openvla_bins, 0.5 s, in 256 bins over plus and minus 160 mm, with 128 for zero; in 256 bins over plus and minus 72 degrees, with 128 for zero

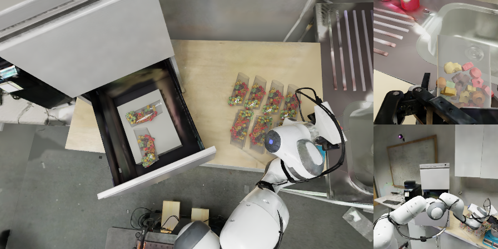R 567 15 787, 89 -11 45, 25 93 -27, 88. Camera 952, -11 -24 -96

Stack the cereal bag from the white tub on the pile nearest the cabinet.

128 128 128 128 128 128 246
